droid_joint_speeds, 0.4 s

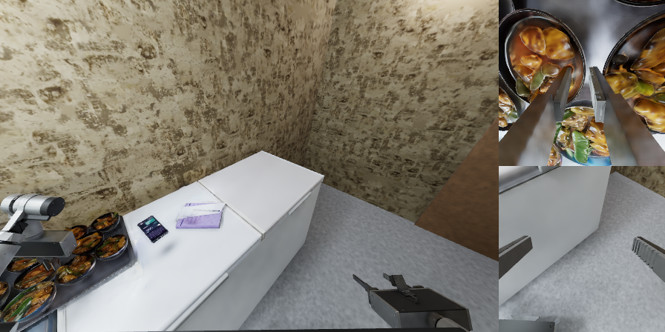R joints 64 -70 -69 -139 29 66 2, 389 -389 101, 77 2 -64, 3 -100 0, 92. L joints -110 -54 88 -95 -20 117 -2, 449 704 72, -4 26 -96, 14 -95 -26, 16. Torso joints 651. Base. Camera 136 -1 675, 86 0 -52, -1 -100 -1

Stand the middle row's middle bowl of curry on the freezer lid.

[0.00, 0.00, 0.00, 0.00, 0.00, 0.00, 0.00, 0.00, 0.05, -0.01, 0.01, 0.08, 0.01, -0.09, 0.01, 1.00, 0.000, 0.000, 0.000, 0.000]
